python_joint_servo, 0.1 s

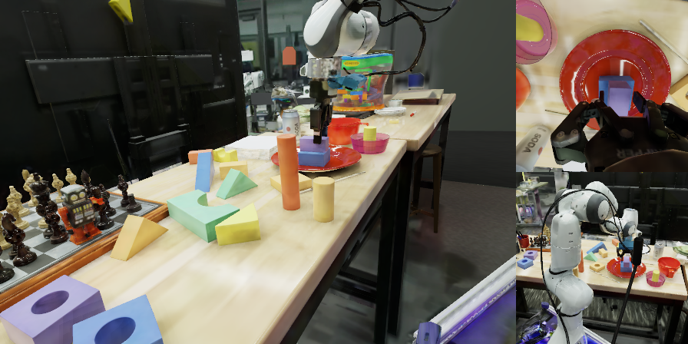R joints -10 5 11 -128 1 136 -30, 550 19 77, 5 3 -100, -51 86 0, 57. Camera -72 596 275, 82 -48 -32, -52 -85 -8
arm.servo_j([-0.170, 0.083, 0.194, -2.229, 0.021, 2.369, -0.529])
arm.gripper.move(0.057)

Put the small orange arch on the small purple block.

arm.servo_j([-0.141, 0.060, 0.220, -2.116, 0.016, 2.218, -0.533])
arm.gripper.move(0.056)
